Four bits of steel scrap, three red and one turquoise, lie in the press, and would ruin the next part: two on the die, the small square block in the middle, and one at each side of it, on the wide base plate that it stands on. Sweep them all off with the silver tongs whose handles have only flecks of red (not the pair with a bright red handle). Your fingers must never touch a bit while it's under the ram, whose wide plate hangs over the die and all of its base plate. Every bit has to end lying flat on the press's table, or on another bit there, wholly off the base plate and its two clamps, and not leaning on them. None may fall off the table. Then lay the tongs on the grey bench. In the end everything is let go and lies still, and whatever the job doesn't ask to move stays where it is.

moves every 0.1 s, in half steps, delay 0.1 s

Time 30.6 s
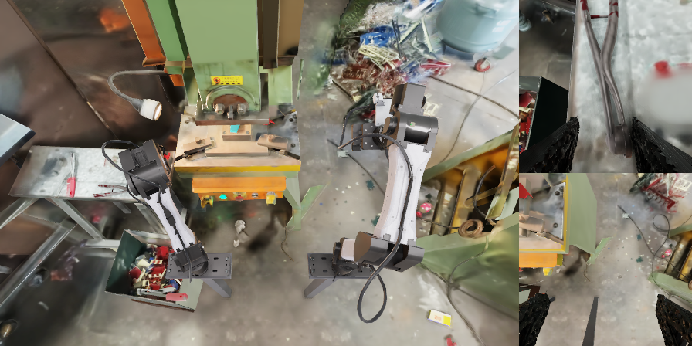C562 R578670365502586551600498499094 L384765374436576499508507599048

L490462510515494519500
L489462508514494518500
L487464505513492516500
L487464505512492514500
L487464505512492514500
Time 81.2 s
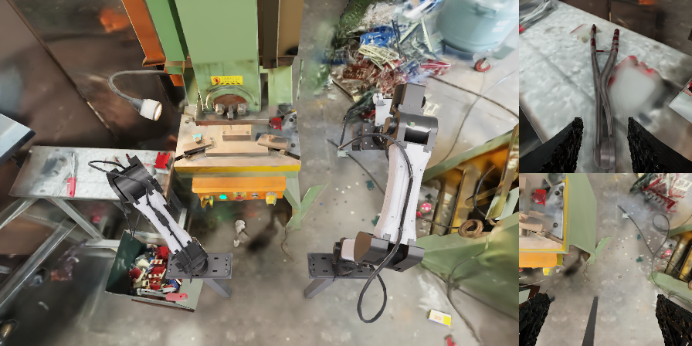C562 R578670365503586551600498499094 L381761378442551563576508564042

L524546481489504488500
L526550477488504486500
L541540458481502481506
L555526437474500477506
L551486434479500482508
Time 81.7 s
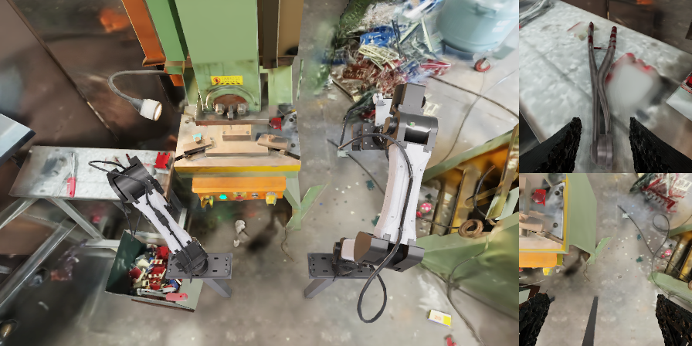C562 R578670365503586551600498499094 L385765374445557561578507563047

L536438449488502490505
L511412469500502500506
L499416478504500503500
L505462479
L514500479492502493500
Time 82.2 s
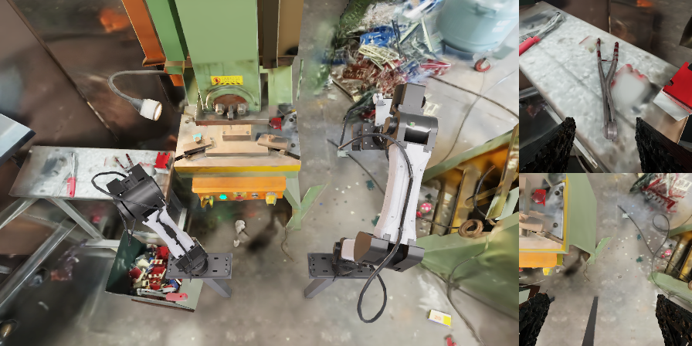C562 R578670365503586551600498499094 L385746371442551564577507564055

L520524478488504490500
L518522479489502492500
L516518483490502494500
L515514485491502496500
L512510489494502497500
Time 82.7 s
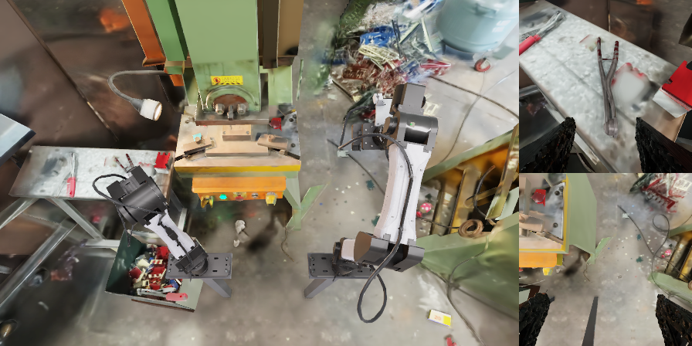C562 R578670365503586551600498499094 L387749369445556562577506563055

L506502494
L502496499
L500496500
hold
hold
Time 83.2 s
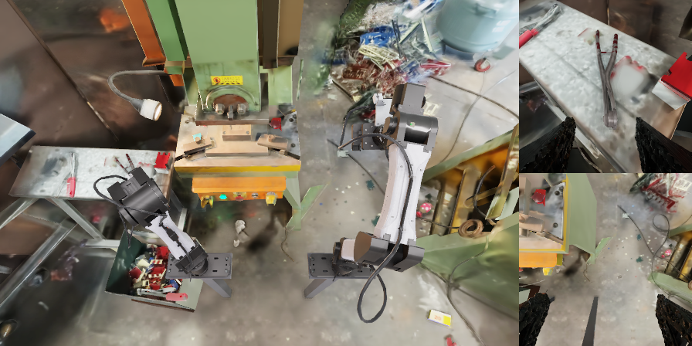C562 R578670365503586551600498499094 L387749369446557562578507562055

hold
hold
hold
hold
hold
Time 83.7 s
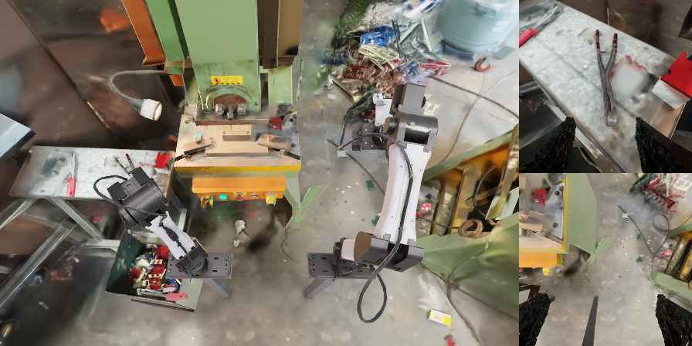C562 R578670365503586551600498499094 L388749369446557562578507562055

hold
hold
hold
hold
hold
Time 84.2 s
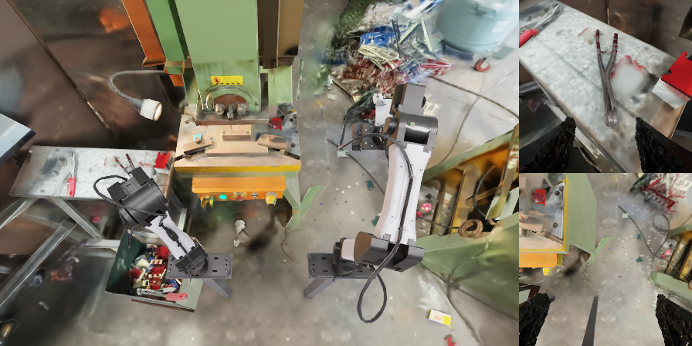C562 R578670365503586551600498499094 L387749368446557561578507562055

hold
hold
hold
hold
hold
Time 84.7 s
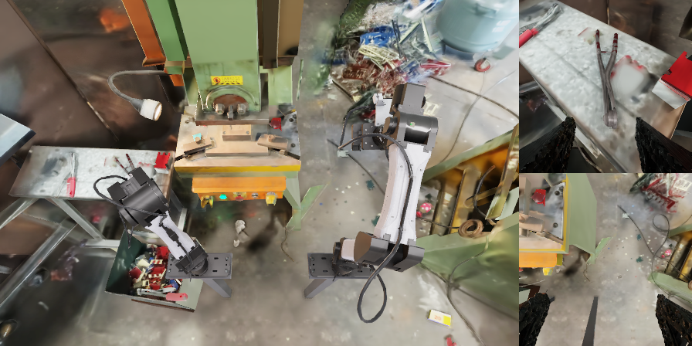C562 R578670365503586551600498499094 L387749368446557561578507562055

done
